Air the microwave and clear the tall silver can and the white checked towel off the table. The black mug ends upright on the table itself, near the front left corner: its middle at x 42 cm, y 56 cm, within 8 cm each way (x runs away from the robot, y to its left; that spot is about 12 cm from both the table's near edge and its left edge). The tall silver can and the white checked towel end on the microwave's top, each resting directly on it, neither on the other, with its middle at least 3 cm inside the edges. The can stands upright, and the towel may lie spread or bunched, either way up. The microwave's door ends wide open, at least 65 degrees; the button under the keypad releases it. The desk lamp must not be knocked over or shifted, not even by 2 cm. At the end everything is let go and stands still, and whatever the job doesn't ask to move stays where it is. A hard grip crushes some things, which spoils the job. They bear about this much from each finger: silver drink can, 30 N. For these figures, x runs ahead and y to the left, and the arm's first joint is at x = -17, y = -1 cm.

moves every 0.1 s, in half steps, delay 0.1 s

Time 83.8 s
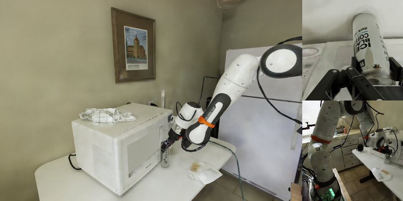C513 R519622452463588529438500421056e611495382

R529370479
R541344470
R544334467
R544336467
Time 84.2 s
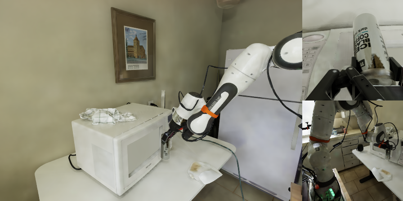C513 R519608452462588531437500422056e618488378

R538340474
R532346478
R524348488499498497500
R515350495
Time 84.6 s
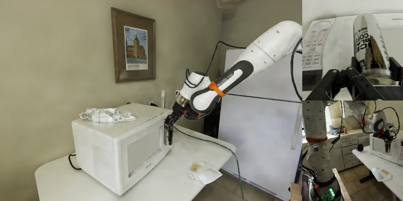C513 R524581450463588531436500423056e631478366

R505348504
R494346511
R487346517
R484348520496496500500
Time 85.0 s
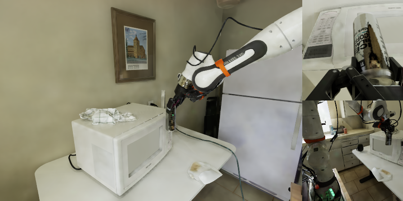C513 R526558450464588532435501424056e638474358

R482348521
R481348523
R481394516
R483440511498494499500
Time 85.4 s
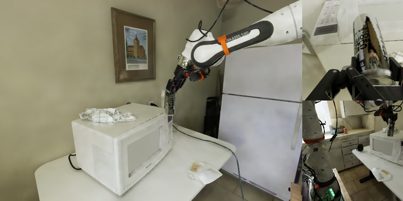C513 R525535453464588532434501425056e641473356

R485482507498494499500
R485504505498494499500
R485508505498494499500
R485506505498494499500
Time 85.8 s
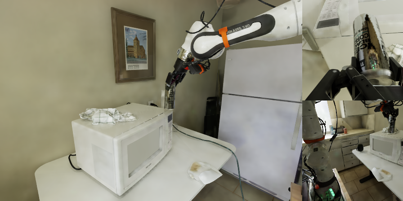C513 R525529454464588532434501425056e641473356

R486504503498494499500
R489500502
R493498502
R497498501
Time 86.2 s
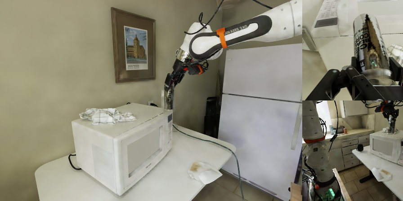C513 R524530454464588530436501423056e639474357

hold
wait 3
R486502525500502500500
R471504549500504500500
R458506572
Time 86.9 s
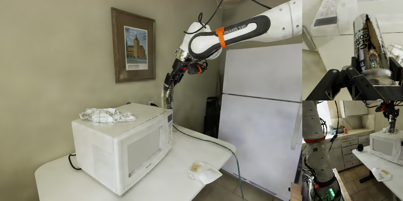C513 R523530455464588530436500423056e638474359

R447508589500506500500
R444510599500506500500
R443508600501506498500
R442506602503508497500
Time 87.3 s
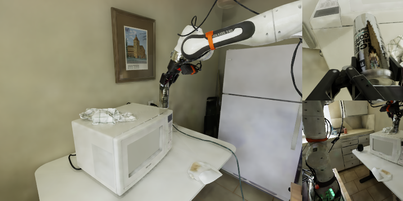C513 R518531463463588529435498424056e633477366

R442504602503508497500
R441504602505508498500
R441512602505508498500
R443518596505508498500
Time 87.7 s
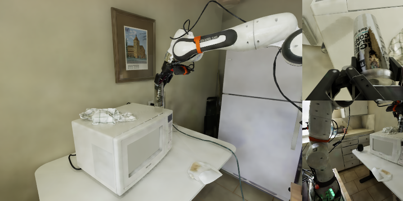C513 R510532478464588529434498425056e623486378

R446522587505508498500
R456532567505508498500
R465534547506508496500
R474536531506506496500
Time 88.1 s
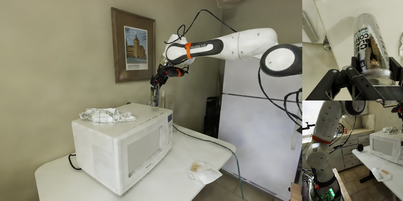C513 R504536488464589529433497426056e615496387

R480528520506506496500
R487522512506506496500
R492518510508506496500
R495516507508506496500
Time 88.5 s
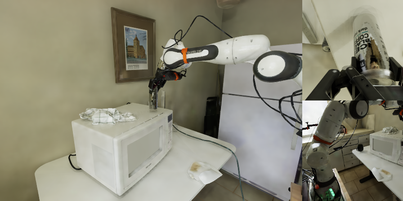C513 R502541491464589529433497426056e612500390

R495516507508506496500
R493520506508506496500
R493522506510506497500
R493516506509506499500
